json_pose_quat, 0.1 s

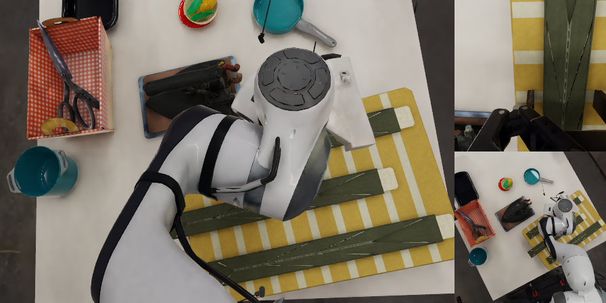R 567 -209 106, 0 0 -100, -97 -25 0, 70. Camera 441 -209 784, 16 18 -97, 3 -98 -18
{"arm": {"position": [0.567, -0.209, 0.106], "rotation": [0.001, 0.789, -0.614, -0.001], "gripper": 0.070}}

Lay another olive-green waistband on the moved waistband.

{"arm": {"position": [0.566, -0.208, 0.107], "rotation": [0.001, 0.789, -0.614, 0.000], "gripper": 0.065}}
